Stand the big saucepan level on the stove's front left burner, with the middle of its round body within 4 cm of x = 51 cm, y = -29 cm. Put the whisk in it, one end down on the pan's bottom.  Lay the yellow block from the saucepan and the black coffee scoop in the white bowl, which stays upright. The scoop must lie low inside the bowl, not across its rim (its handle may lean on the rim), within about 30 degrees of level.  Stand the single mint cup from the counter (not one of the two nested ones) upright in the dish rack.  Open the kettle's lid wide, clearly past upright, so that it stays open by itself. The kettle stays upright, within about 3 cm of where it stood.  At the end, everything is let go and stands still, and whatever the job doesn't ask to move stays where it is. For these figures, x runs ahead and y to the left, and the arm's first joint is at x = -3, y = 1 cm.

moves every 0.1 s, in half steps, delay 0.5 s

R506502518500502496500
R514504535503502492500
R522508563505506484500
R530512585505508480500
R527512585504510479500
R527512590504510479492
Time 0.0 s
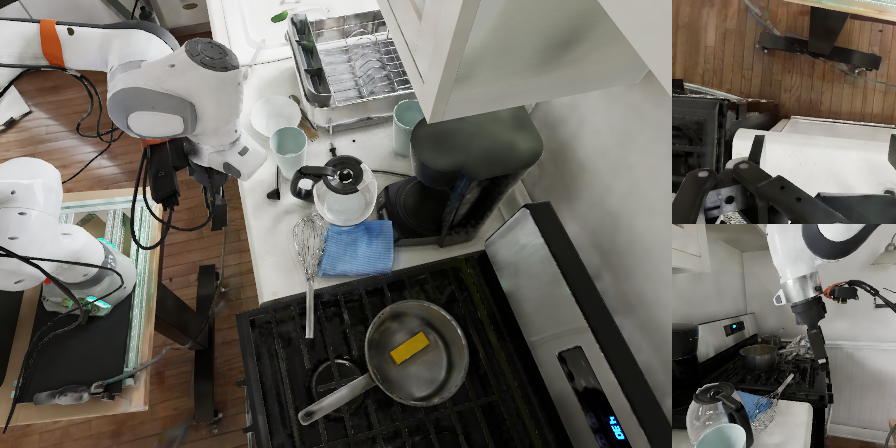C564 R436685350476596484469508595088e337594341

R530512592505510477492
R531514597506510475495
R523512573504510482500
R523512573503510483487
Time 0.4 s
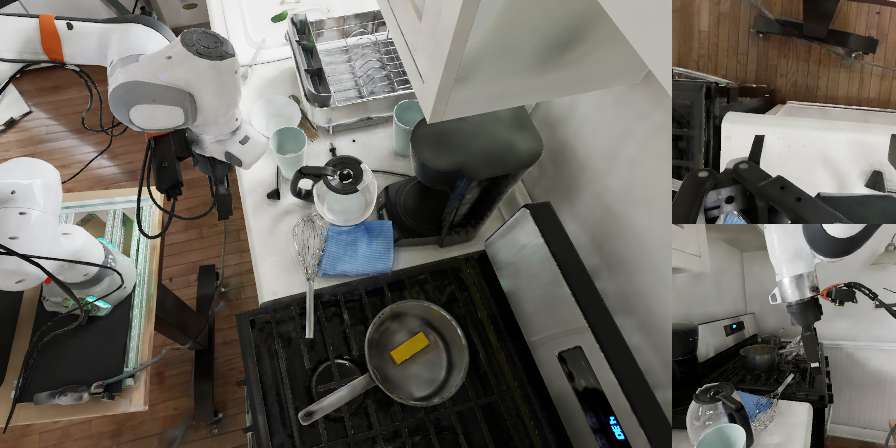C564 R440686359484598487471508595088e337594341

R527514578504510482486
R533516591505512480488
R523514573505510484500
R523514576503510483487
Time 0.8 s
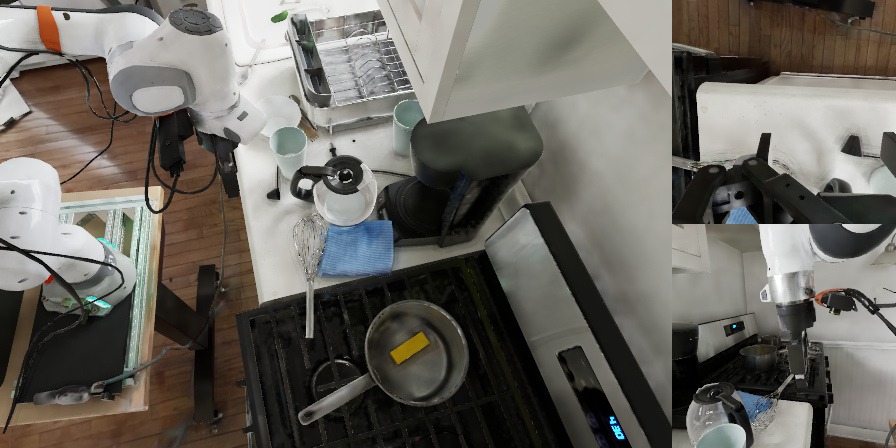C564 R444688372495599489475510596081e337594342

R527514581504510482486
R532516593504510479489
R524514571503508483500
R528514572502508482489
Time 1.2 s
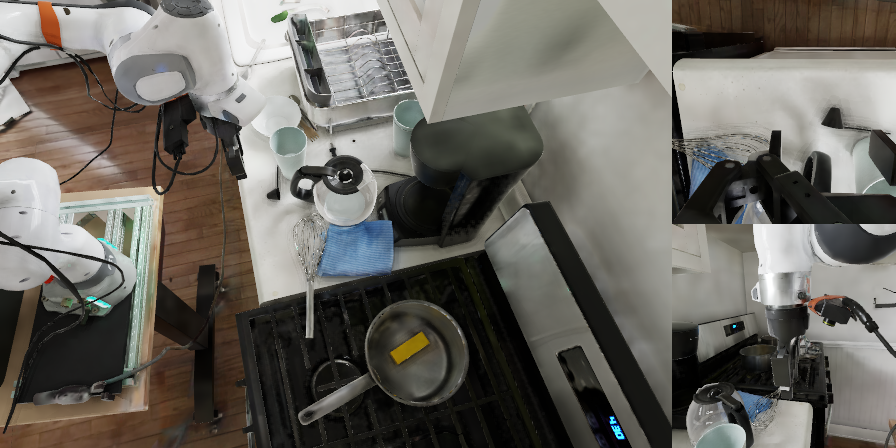C564 R448689383504599490479511597067e338594343

R533512575501508479489
R539514585500510477489
R530510568501508484500
R534512571501508484500
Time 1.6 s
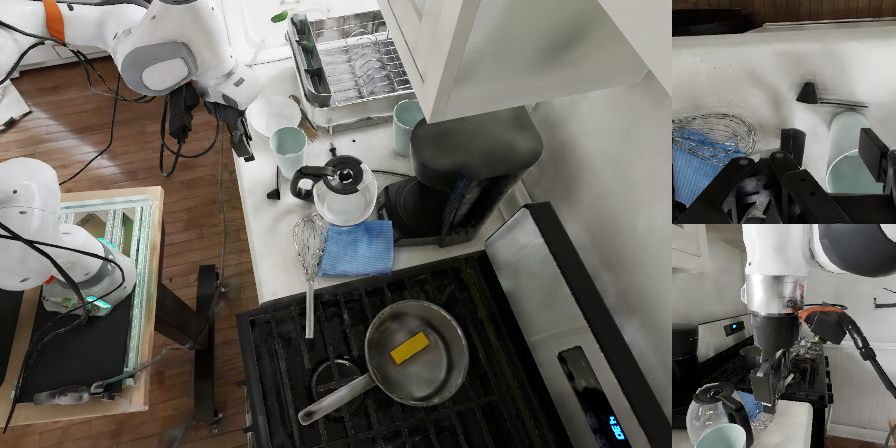C564 R451691394513599492483510598053e340593345

R540508568501508484500
R542510569500508481500
R538510564501506484500
R533508549500506488500
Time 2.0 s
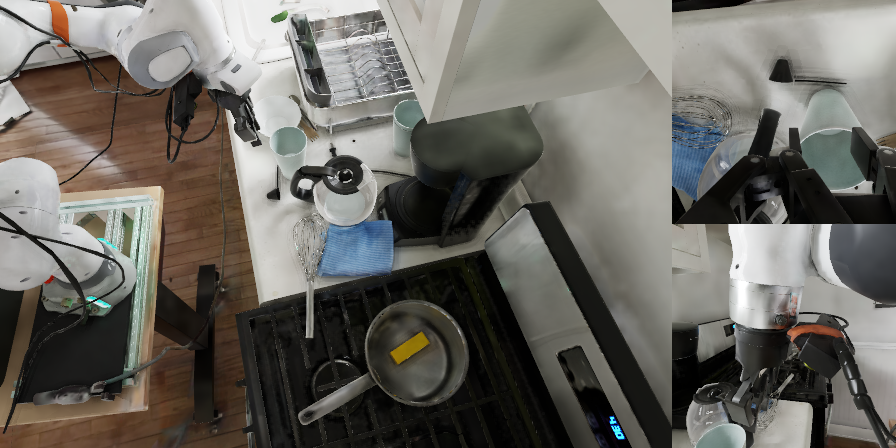C564 R454693405523597492487511599042e344593348

R530504540500506493500
R528502534500504496500
R527502533
R526502530502504497500
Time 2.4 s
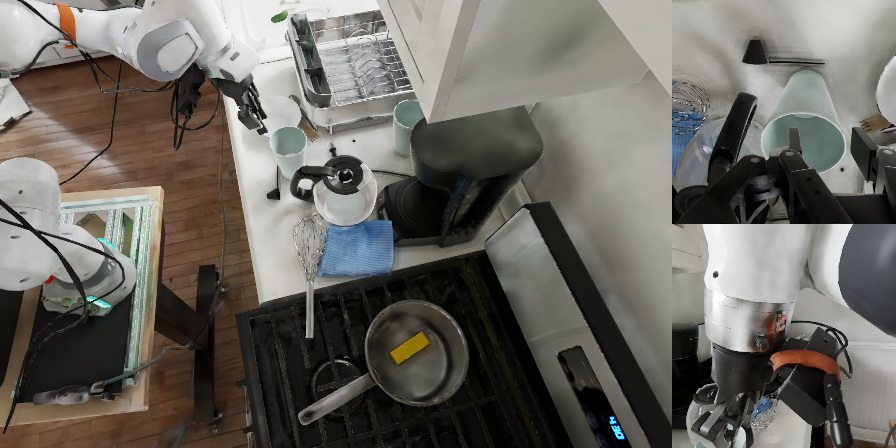C564 R458695414531595492490512599042e348593350

R524502529
R523502528
R521502527
R520500524
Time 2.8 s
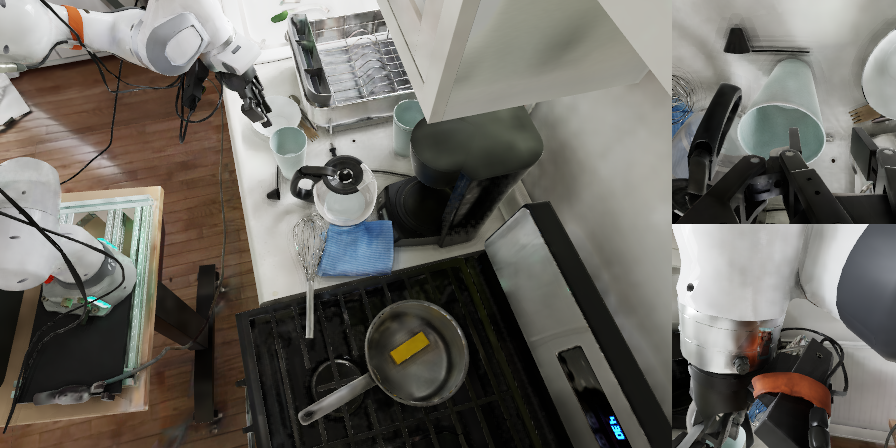C564 R460696418533594491491512599042e352593352

R517500518
R516498512
R514498508
R515496507
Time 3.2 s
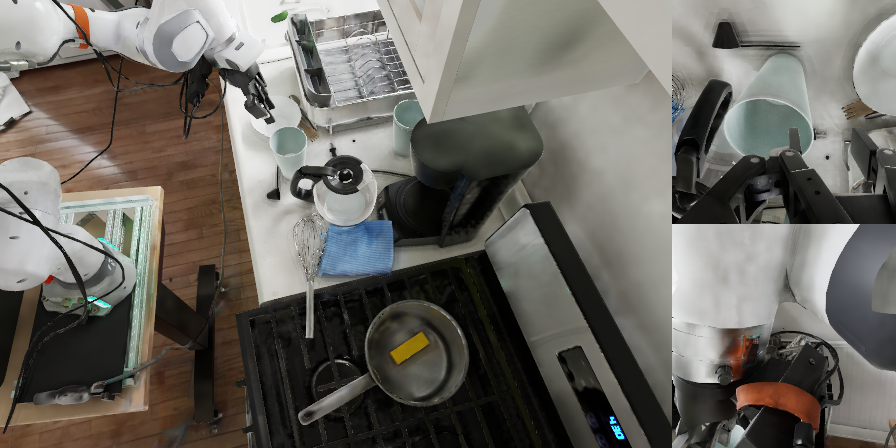C564 R461697421533594492492512599042e355593353

R513496506
R510498506
R507500504
hold
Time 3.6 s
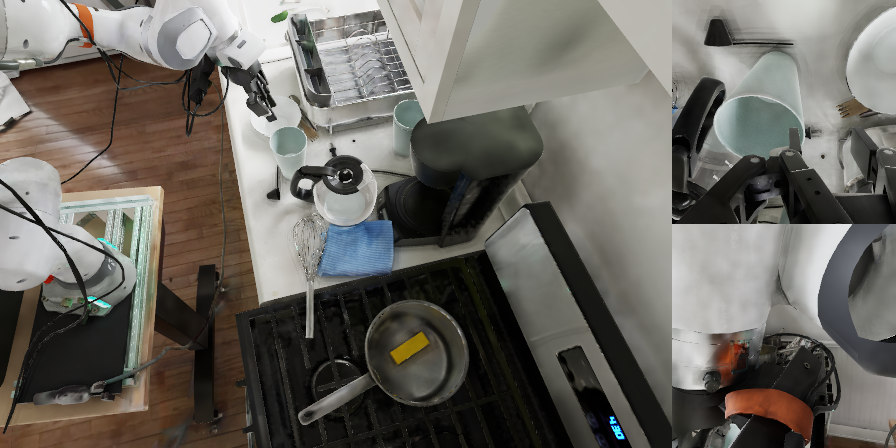C564 R462697422533594492492511599042e357593353

hold
hold
hold
R497498498
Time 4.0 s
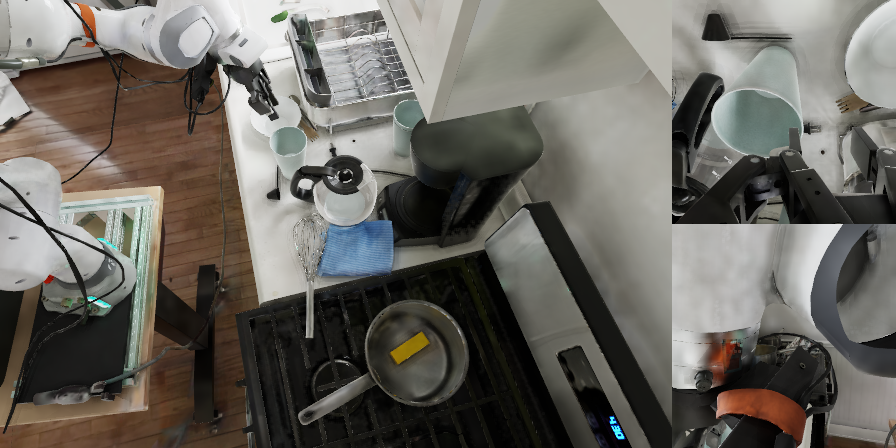C564 R463697423534594492493511599042e358593353

R498498496
R498498496
R498498496
R498498496
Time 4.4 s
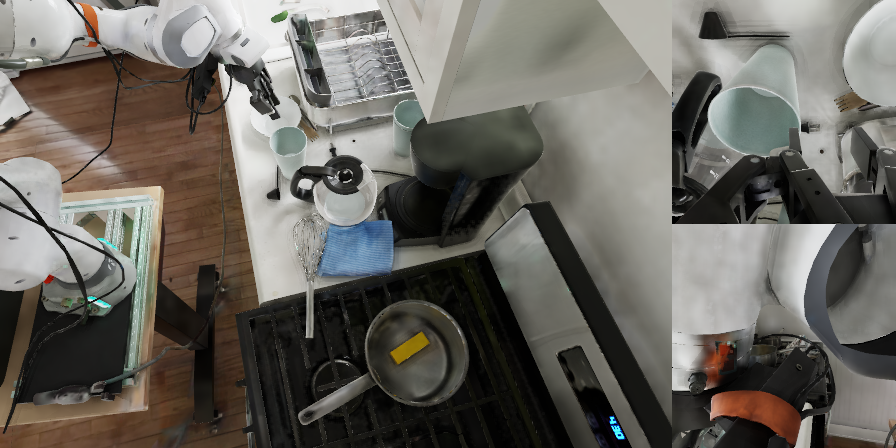C564 R463697423534594492493511599042e359593354

R498498496
R498498496
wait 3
R505510492
R512522484499500497500
R520542475
R528562470
R529572480
R527572491
R521564501507498500500
R516554508507498500500
R511540509507498500500
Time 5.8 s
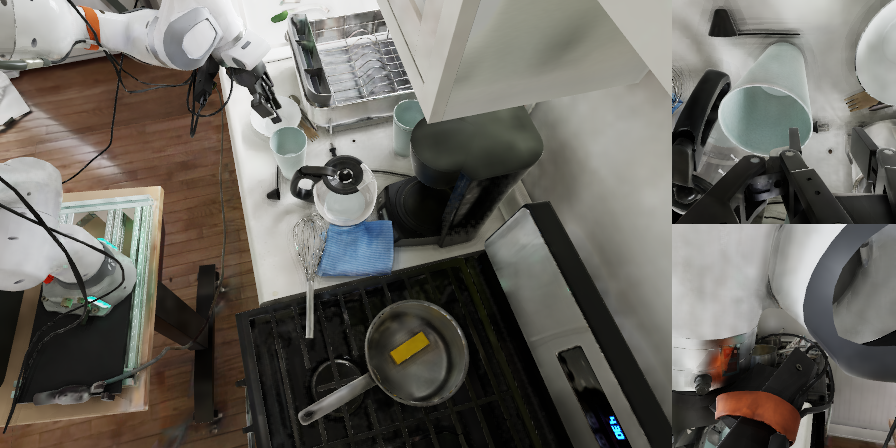C564 R465699420535593489494514599042e361593354

R506528509507498500500
R505518510507498500460
R505512508506498499460
R505512508506498499461
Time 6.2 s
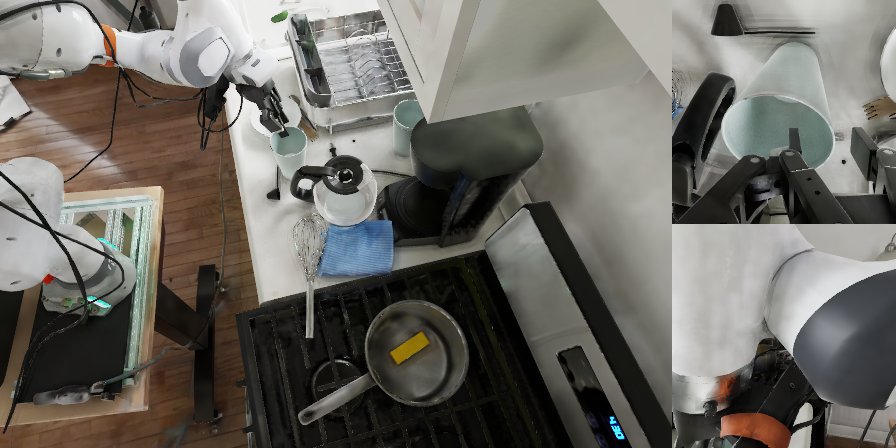C564 R469707417535593488494515599042e366594354

R505512508506498499472
R503512507506498499481
R500512504503498499491
R497510501
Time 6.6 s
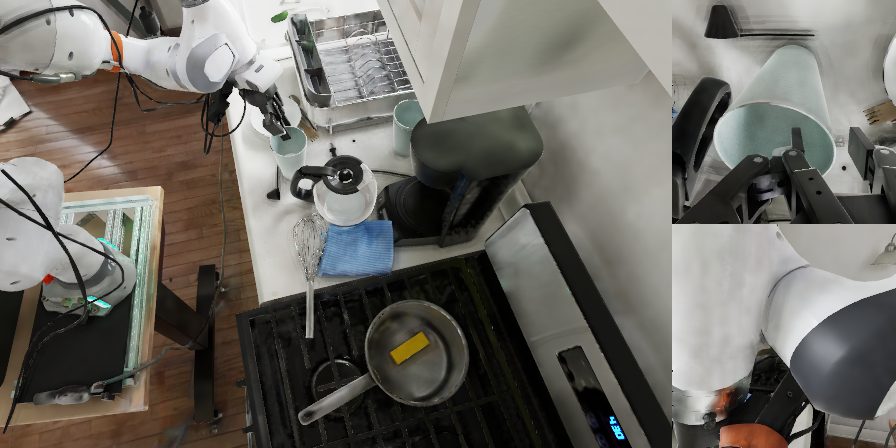C564 R469709417534593489494514599029e368594354

R497510501
R496510500
R496510500
R496510500
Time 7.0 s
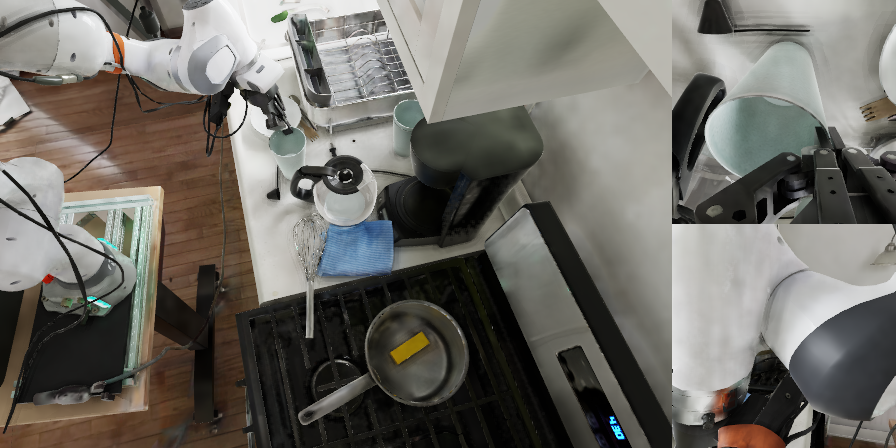C564 R470709418536593491494512599004e369594354

R496510500
R496510500
R496494500
R496480500
R496456500
R496432500
R494422501
R493420500
R489438498
R488456497495498504496
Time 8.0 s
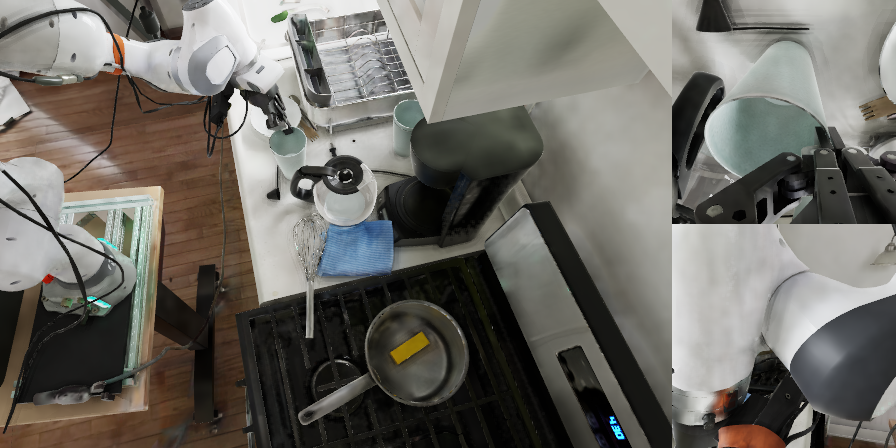C564 R470709418536593491494512599004e368594354

R488470497495498504496
R489476498497498505496
R489478498497498505496
R489478498497496505496
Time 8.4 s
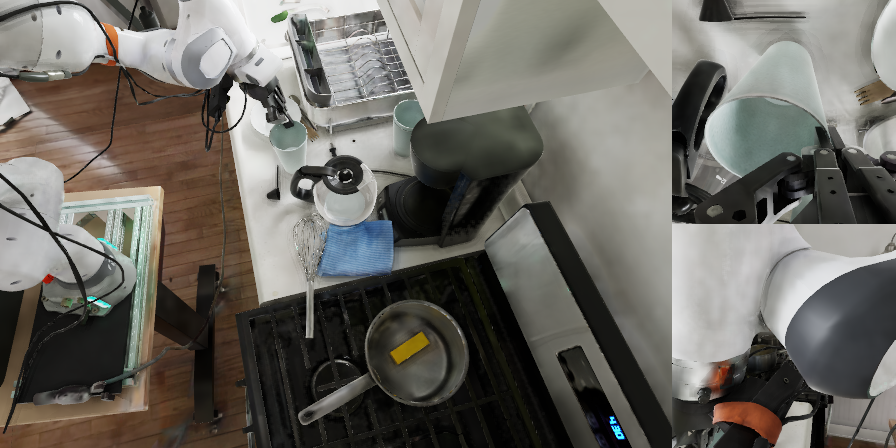C564 R471702419537593493495510599004e365594353

R491478499495496504496
R494482499
R496490500
hold
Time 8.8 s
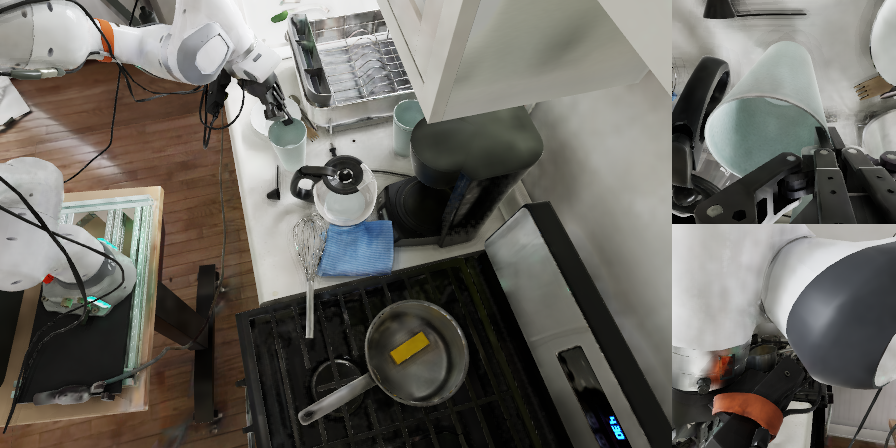C564 R471701419536593493495510599004e363593353

R501504498
R501506498
R503506499
R502506501
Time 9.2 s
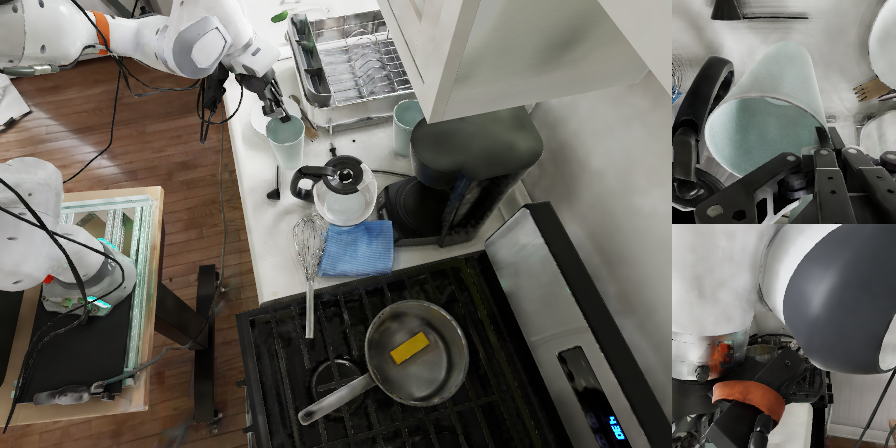C564 R469697419535593491493512599004e361593353

R502506501
R502506501
R502504501
hold
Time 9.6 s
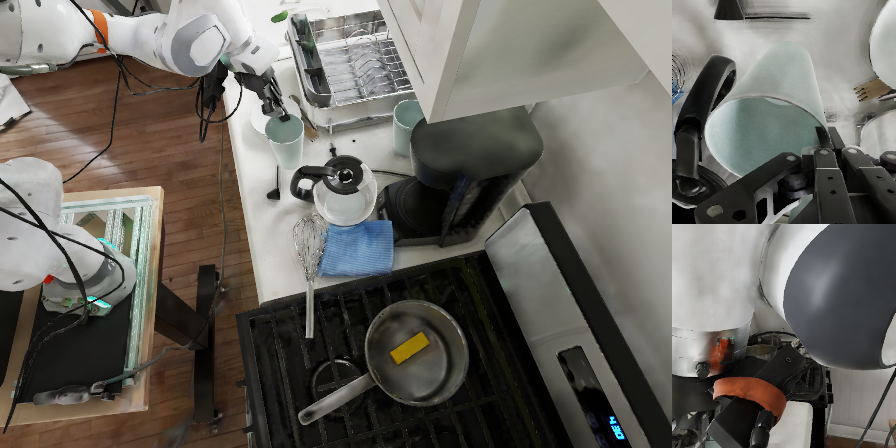C564 R469697418535593491493512599004e361593353

hold
hold
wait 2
R508480503
R514462504
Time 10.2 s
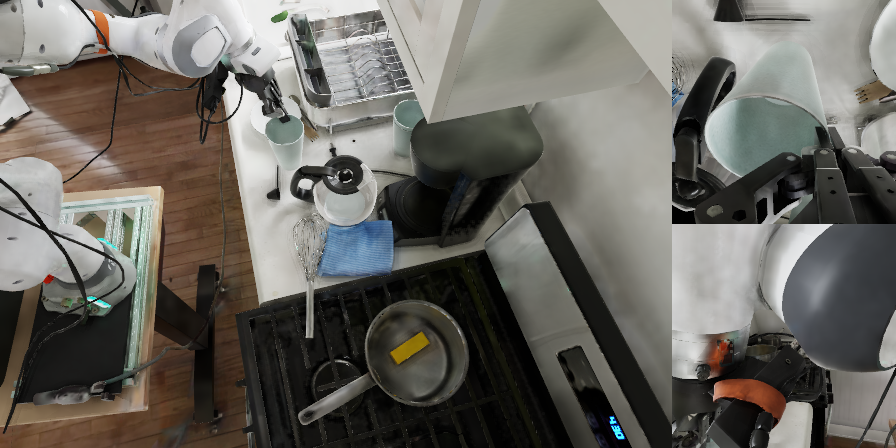C564 R469698418535593491493512599004e361593353

R525426509
R531396510
R537370520
R538354530
R537354551
R538360568
R540382595
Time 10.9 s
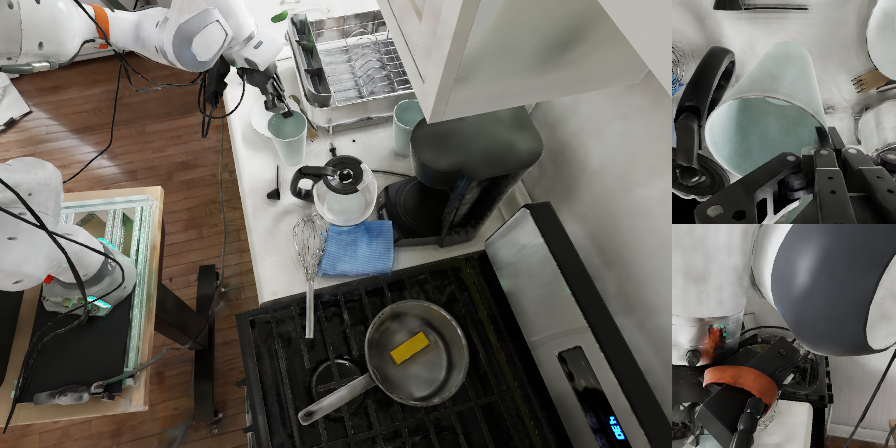C564 R473691419535593492493512599004e362593353

R547400614
R552432617500494504496
R556456615502488504496
R556474610502484504496
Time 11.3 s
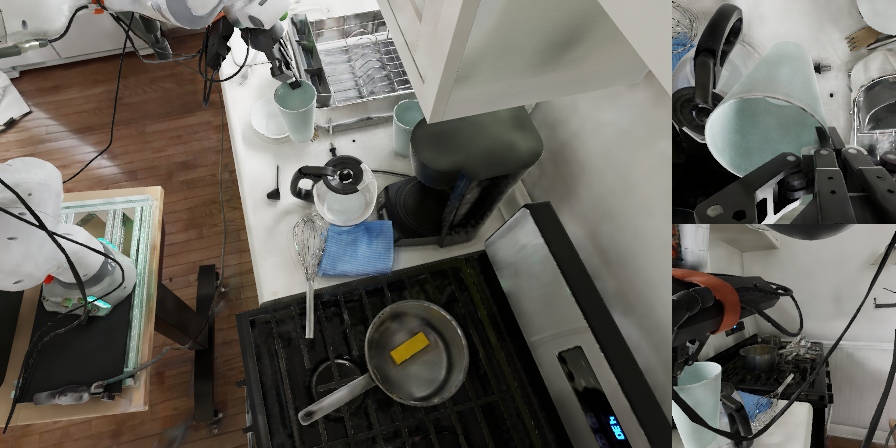C564 R478669424537592491494512599004e364594354

R543484583502488504496
R538492583501482503496
R536498586499476502496
R536500598499470502496
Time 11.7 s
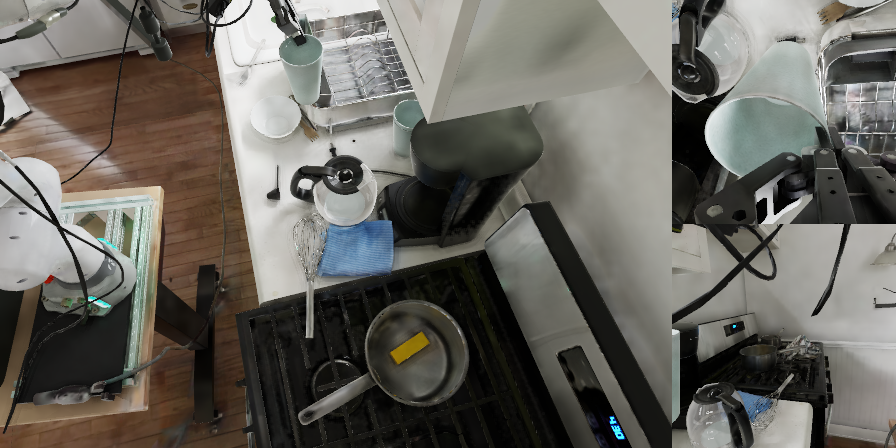C564 R483655438537593492488513599004e375596357

R527500578499478502496
R527512578500476500496
R529522579500472500496
R529530589500468500496
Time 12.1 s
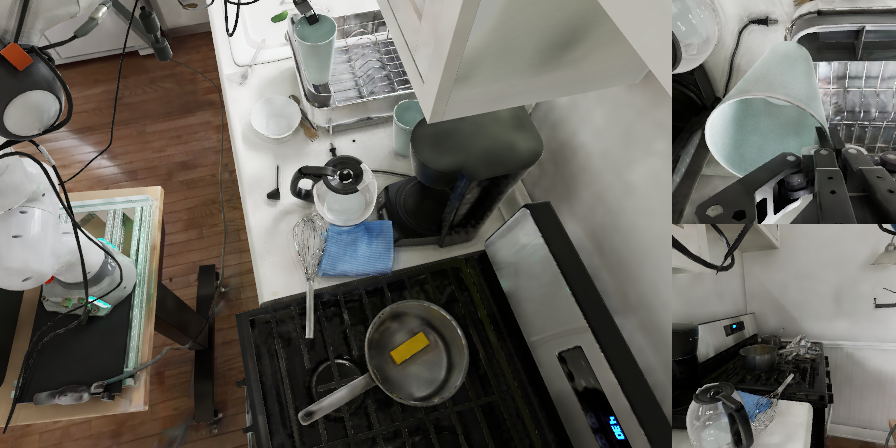C564 R489655450536593496480512597004e386601361

R526522575501476498496
R526532575504474498496
R526542572504470498496
R525552577504466498496
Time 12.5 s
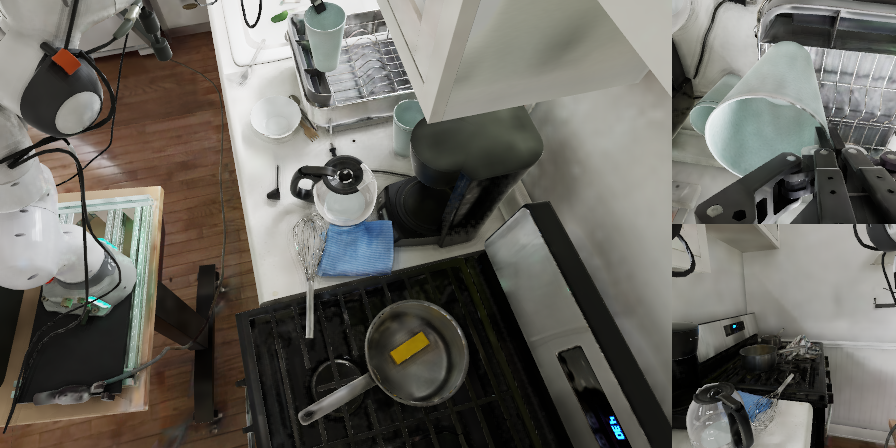C564 R492658460536593500468512594004e394607366

R522540563503474495496
R520548559505476496496
R516554554505476496496
R517564553505474496496
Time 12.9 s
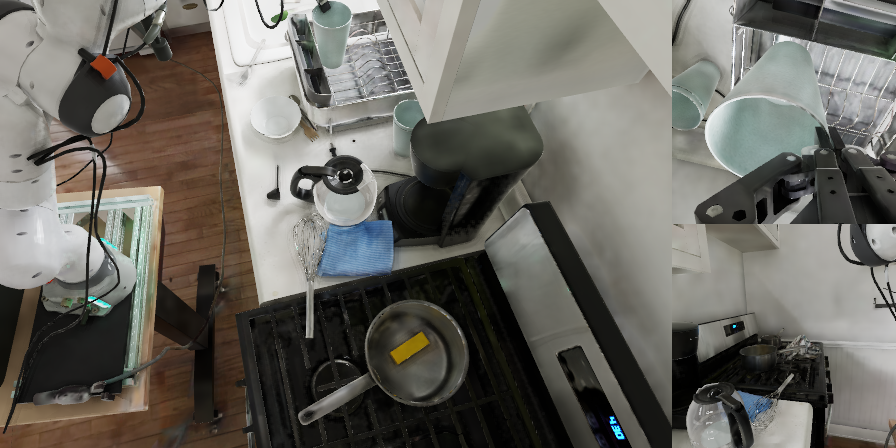C564 R495664469534594504456512589004e400612371

R513550543503478495496
R508556536503486495496
R504554528503492495496
R500552526504494493496
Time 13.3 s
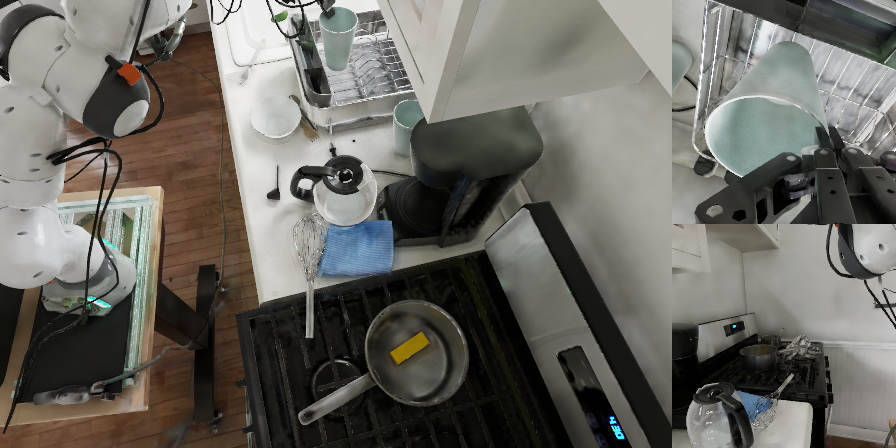C564 R497674475532594508445512583004e404617373

R500538519504496493496
R502532513503498492496
R504524509503500492496
R502522508503502492496
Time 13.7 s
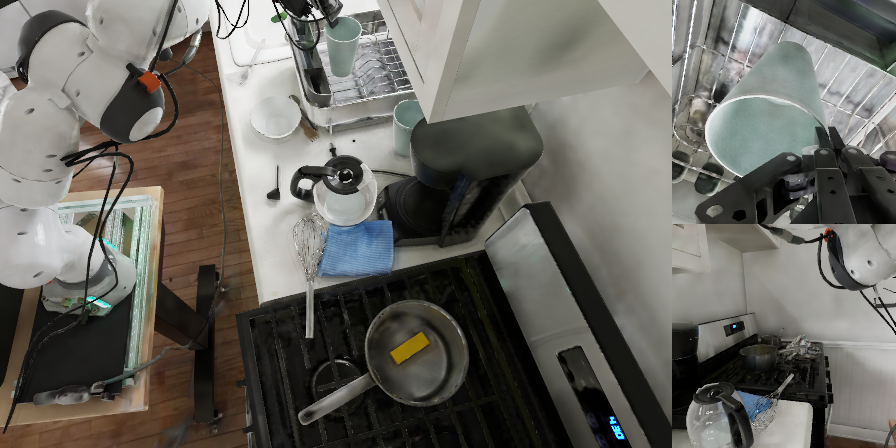C564 R498685479531594511439511578004e407621374

R502514508504502493496
R501512510504502493496
R502510508504504493496
R502510508504504493496
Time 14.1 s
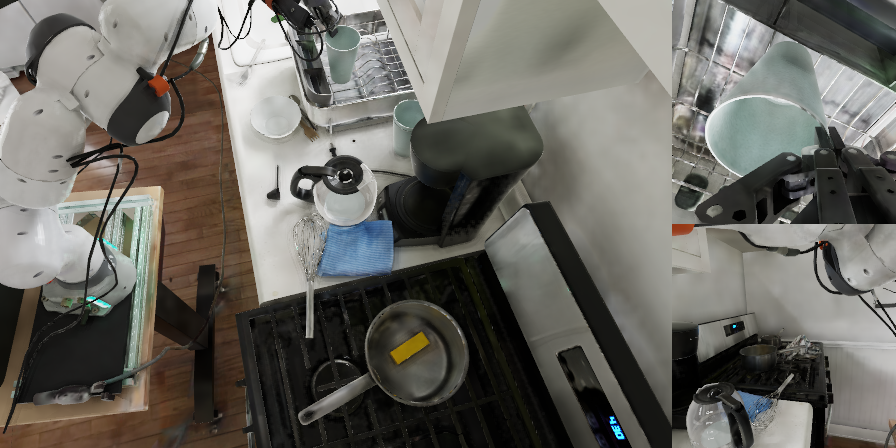C564 R498692480531594512437511577004e408622375

R502512508504504493496
R502516508503504495496
R500516507503502495496
R500516507503502495496
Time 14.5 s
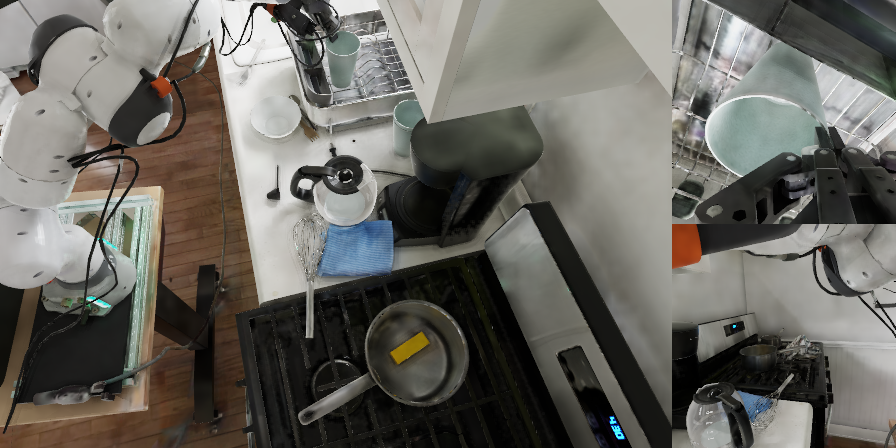C564 R498695480531594512436511576004e409623375

R500516507503502495496
R500516507503504495535
R500516507502504497535
R500514507502504497533
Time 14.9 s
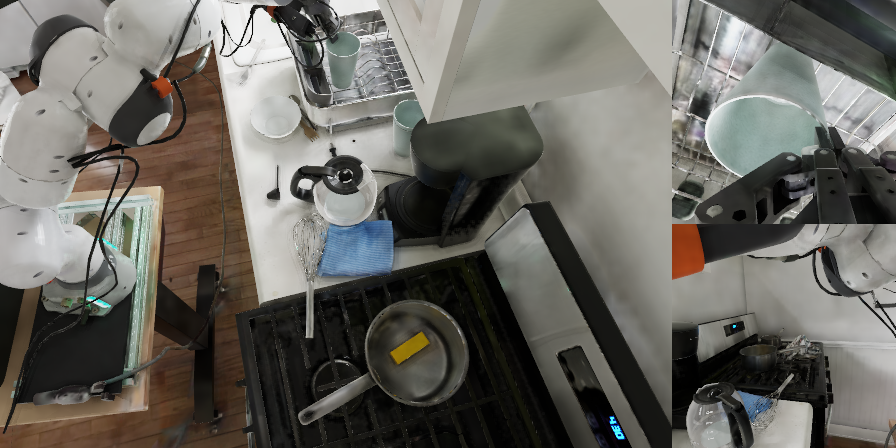C564 R498696481532594512437512576004e409623375

R499508509503502495523
R499502509503502495514
R497498505502502497505
R497494501
R499492497
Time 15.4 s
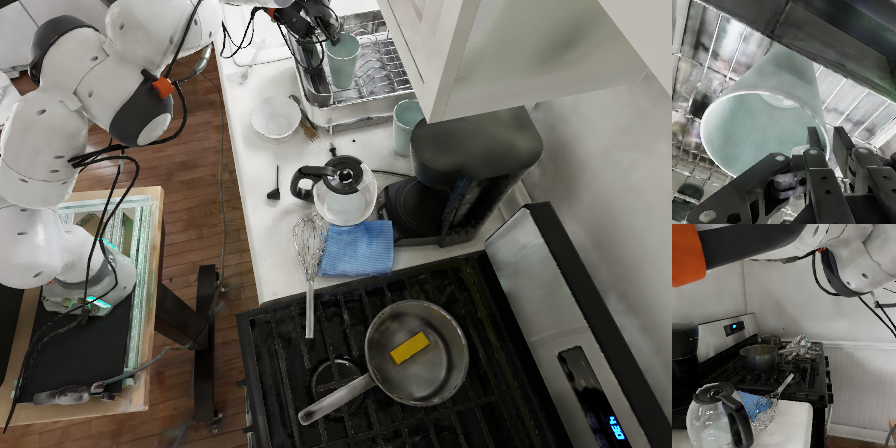C564 R499697480532594512437512577025e409623375

R500492496
R500494496
R499496494
R498498496
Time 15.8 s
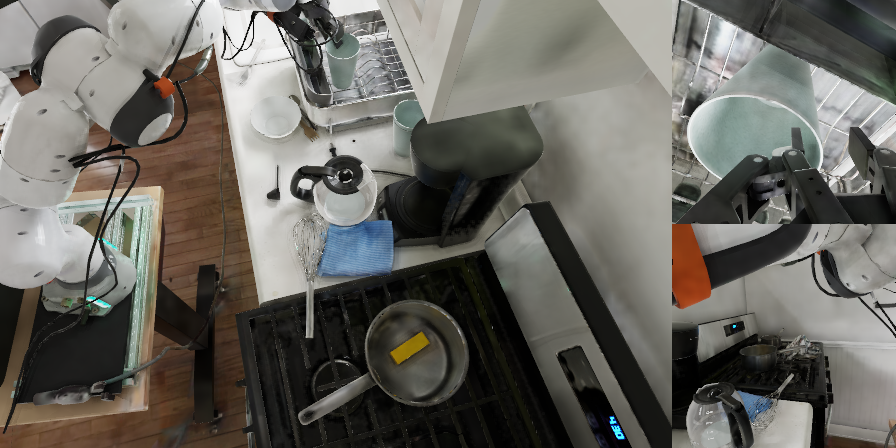C564 R498698482533593513438511577039e409623375

hold
hold
hold
hold
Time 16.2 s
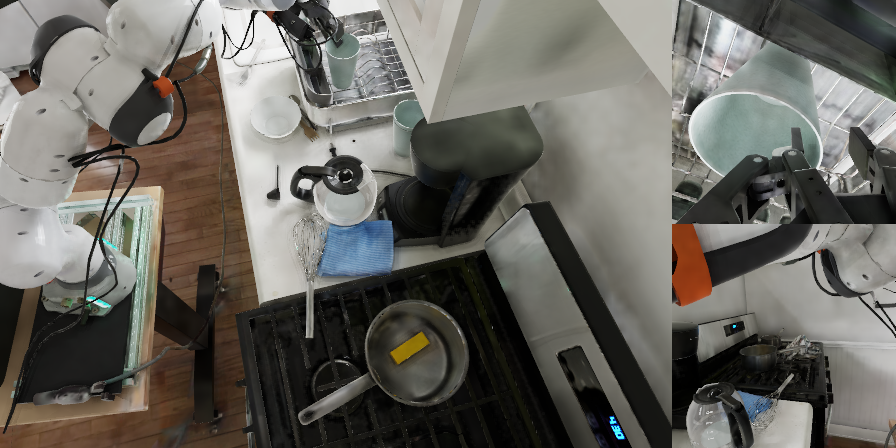C564 R499698482534593513438512578039e409623375

hold
R500482500
R500462500
R498436499501502503500
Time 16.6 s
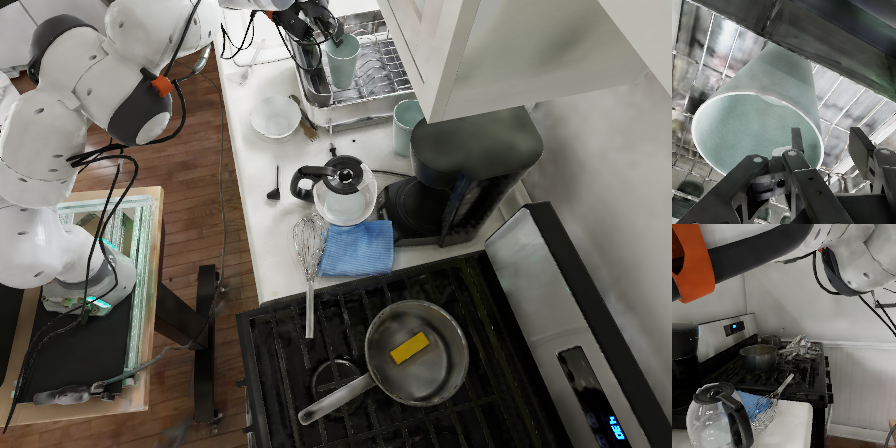C564 R499697482534593513438512577039e408622375

R496416495500506504500
R486406482499510506500
R477402469499514509500
R462408441499520509500
R451414415500524512500
R452436399498524511500
R453456390498522511500
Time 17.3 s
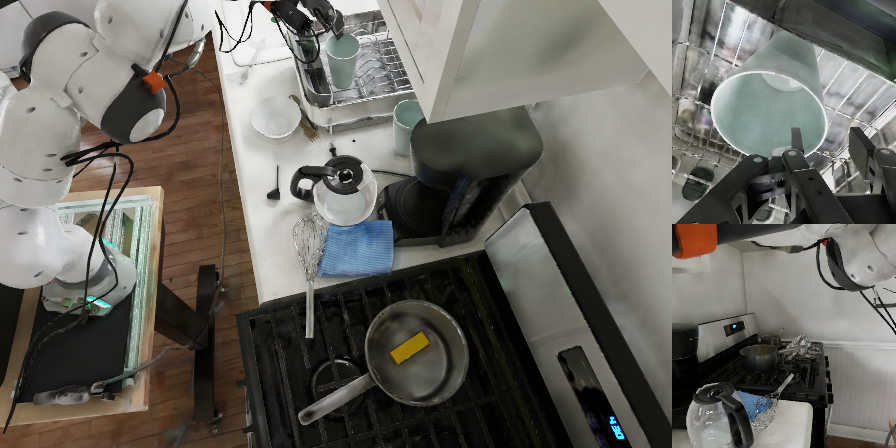C564 R499687480536592512440513579039e406619374

R453474390496520510500
R457490417497514508500
R459496418497512508500
R461498419500512507500
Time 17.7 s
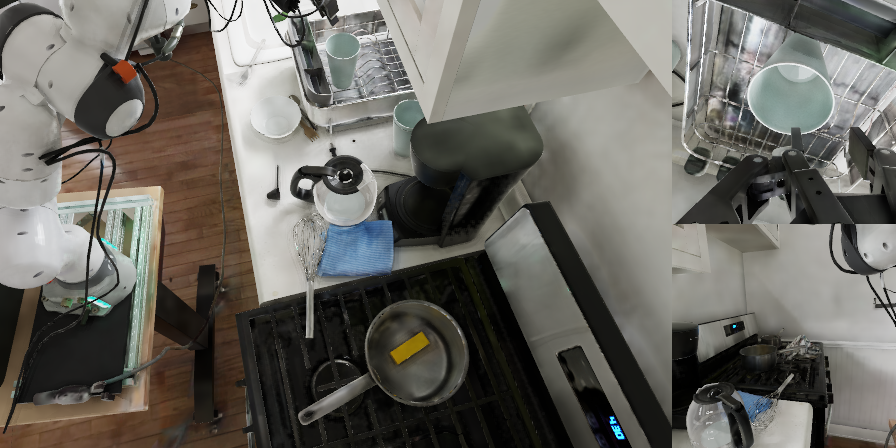C564 R495673472535593509449511585039e400612370

R466496411502514508500
R472496431501512506500
R478496430502512504500
R480500426502512504500
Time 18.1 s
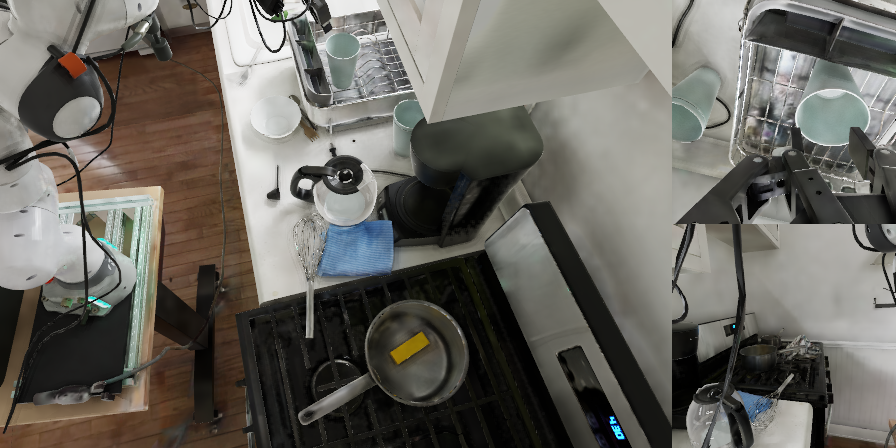C564 R492668458534594505457511590039e391604363

R484502417504512505500
R487502433502510504500
R489504430502508504500
R491506428502508504500
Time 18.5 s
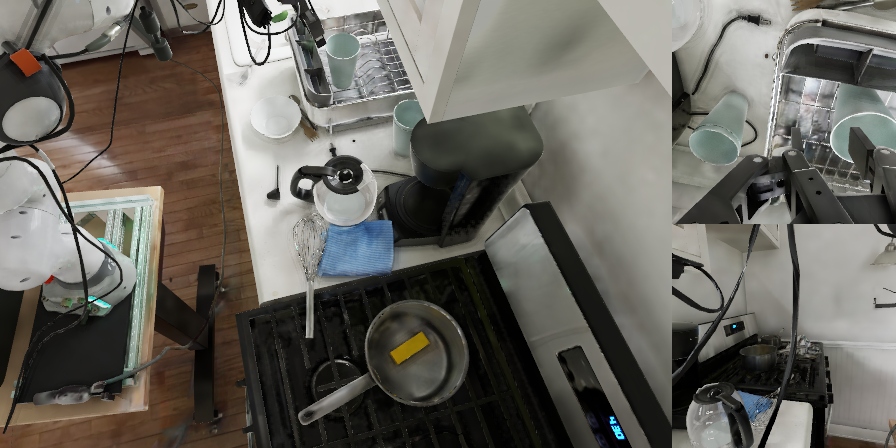C564 R489667446532595502464510593039e384600358

R494510419504508505500
R496508439502504504500
R498508435502504504500
R499510433502506504500
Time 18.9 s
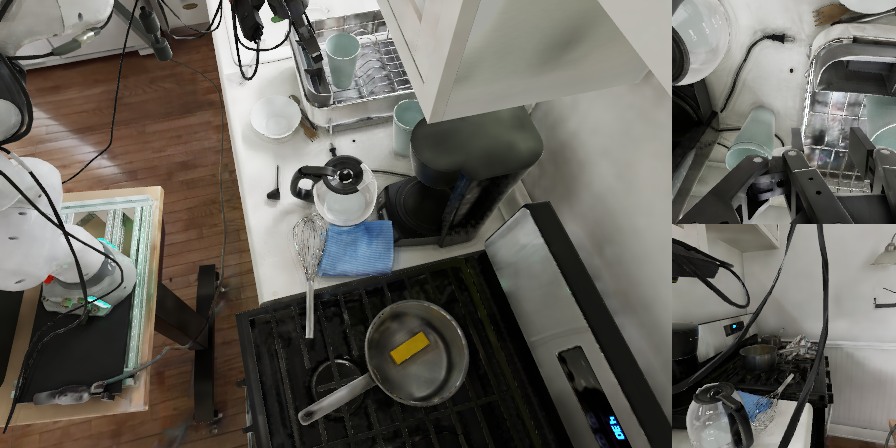C564 R488667433531595499473510596039e377597355

R502512426504506505500
R501510442
R504512441503504502500
R506514438502506504500
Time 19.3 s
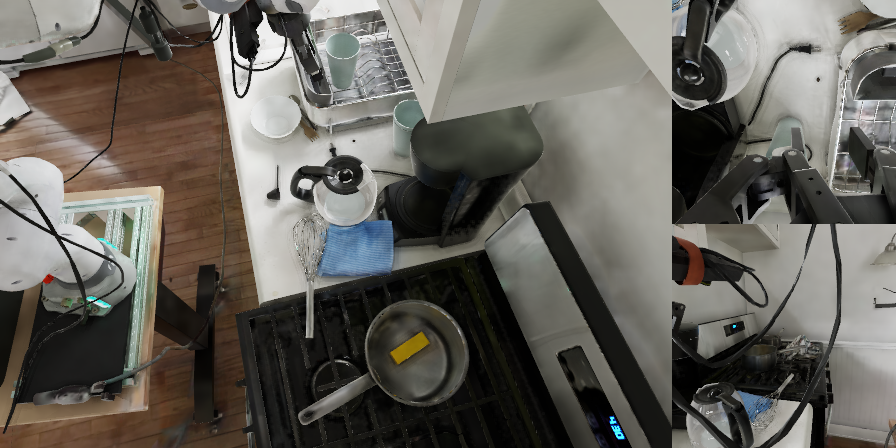C564 R489667421530595497481509598039e372595353

R508516427502508504500
R506512445504504505500
R509514444505504503500
R511514441505504503500
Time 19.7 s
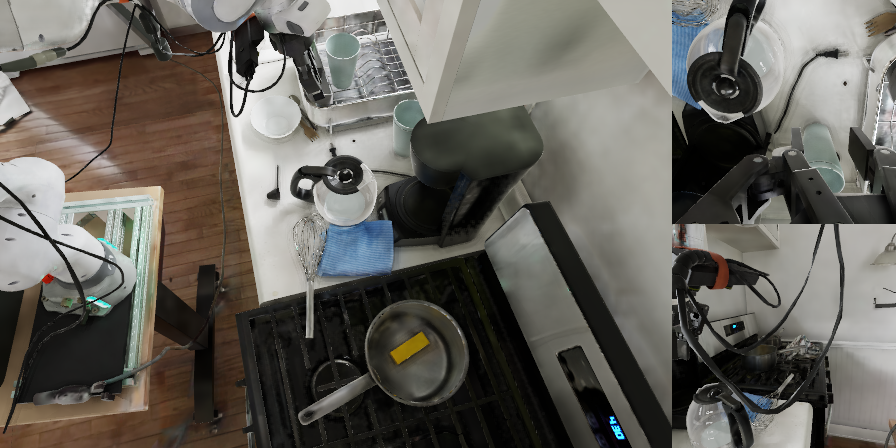C564 R490668409528596496488508599039e368594351

R513518430504506505500
R509514447
R512516446502502504500
R514516443503504502500
